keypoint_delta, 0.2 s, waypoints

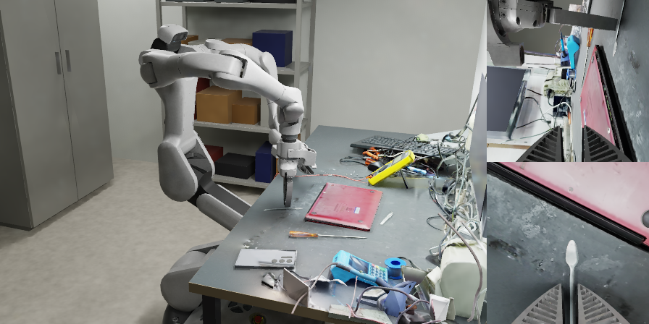R 160 783 1717, -1 100 0, 8 0 -100, 13. L 270 720 1889, 33 11 -94, -15 99 6, 21. Base. Camera 810, 0 34 94, 100 0 0

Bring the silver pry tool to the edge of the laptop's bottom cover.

R498506499504501501504501501 L499500500501504500503496500 B500500500
